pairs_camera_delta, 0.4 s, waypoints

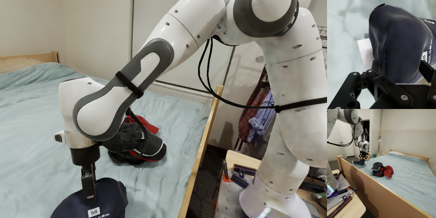R -219 257 510, 3 97 24, 38 22 -90, 78. Camera 589, 10 -90 -43

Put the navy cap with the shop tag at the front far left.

position x=+9 y=+24 z=-32 rotation rx=+1.9 ry=-19.8 rz=-9.6 grip=-39
